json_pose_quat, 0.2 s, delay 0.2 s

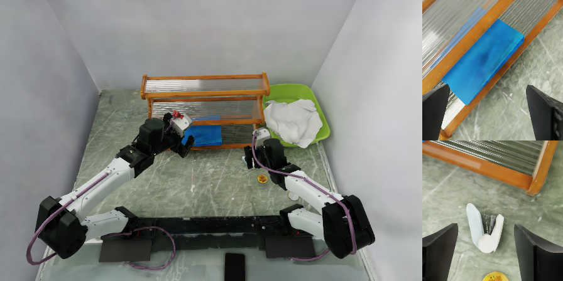R 285 -198 78, 76 28 -58, 36 -93 2, 63. L 298 85 221, 68 -62 -38, -71 -68 -16, 87. Camera -186 9 956, 53 -3 -85, -2 -100 2
{"right": {"position": [0.285, -0.198, 0.078], "rotation": [0.074, -0.874, -0.166, -0.451], "gripper": 0.063}, "left": {"position": [0.298, 0.085, 0.221], "rotation": [0.155, 0.745, -0.369, 0.534], "gripper": 0.087}}

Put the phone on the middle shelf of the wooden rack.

{"right": {"position": [0.279, -0.196, 0.075], "rotation": [0.082, -0.873, -0.170, -0.449], "gripper": 0.064}, "left": {"position": [0.247, 0.026, 0.204], "rotation": [0.234, 0.665, -0.545, 0.454], "gripper": 0.088}}
